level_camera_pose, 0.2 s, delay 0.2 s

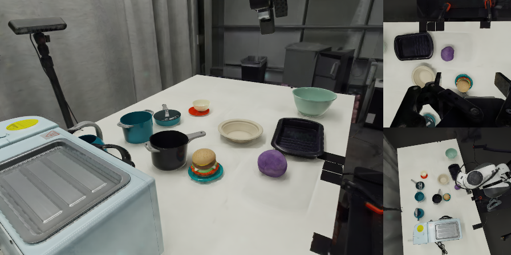R 145 42 458, 24 96 11, -49 22 -84, 88. Camera 441, -2 46 89, 100 4 0
R536511365524596511451522416088

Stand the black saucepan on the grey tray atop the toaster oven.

R532515368522597511459520411058
